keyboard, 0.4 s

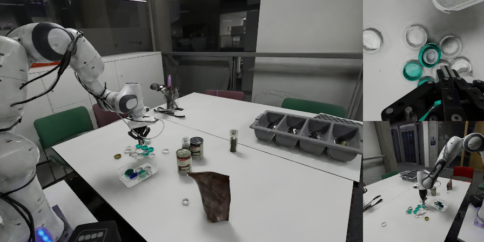R -264 545 943, -1 100 0, -92 -1 -39, 2. Camera 628, -3 41 91, 100 6 0

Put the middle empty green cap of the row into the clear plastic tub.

> a4 f18 w54 z48
